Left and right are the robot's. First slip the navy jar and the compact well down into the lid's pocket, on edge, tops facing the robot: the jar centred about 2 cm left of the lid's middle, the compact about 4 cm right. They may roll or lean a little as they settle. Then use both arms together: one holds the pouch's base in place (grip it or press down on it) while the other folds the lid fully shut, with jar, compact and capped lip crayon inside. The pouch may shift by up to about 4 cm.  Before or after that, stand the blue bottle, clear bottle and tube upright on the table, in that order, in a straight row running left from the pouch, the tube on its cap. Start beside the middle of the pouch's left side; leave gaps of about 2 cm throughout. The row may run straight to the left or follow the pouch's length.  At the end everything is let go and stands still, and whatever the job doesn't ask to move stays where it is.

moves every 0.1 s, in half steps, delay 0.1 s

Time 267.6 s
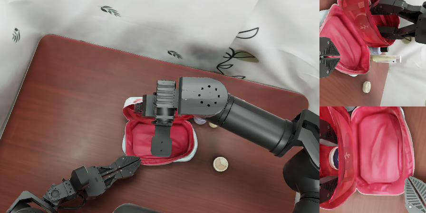C575 R496734309492598519400491504061e579666260 L485742273582537544547501412002e392688178

R506442490
R503454495e512460507
R503464495e512456506
R509468494
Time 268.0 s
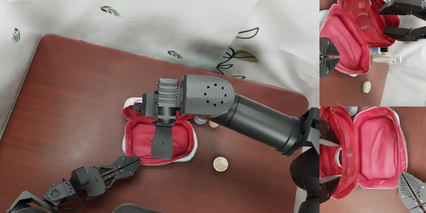C575 R496725307491598519401490505061e581662261 L485742273582537544547501412002e392688178

R506470492
R504474493
R503478495e507468503
R503480497e507464503
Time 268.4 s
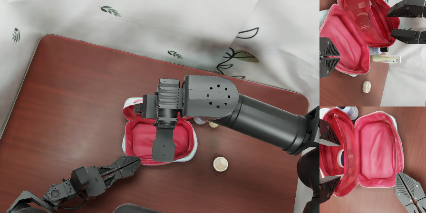C575 R497720304491598519401490504061e583657261 L485742273582537544547501412002e392688178

R508482500
R505484497
R505486497
R502486500e502472501
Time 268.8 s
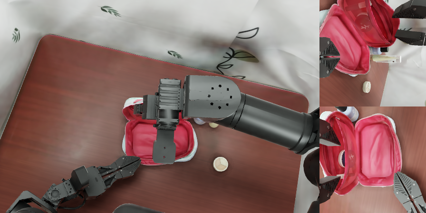C575 R498717303492598519401491504061e584653261 L485742273582537544547501412002e392688178

R502492501e500474502
R505496503
R504500501
hold
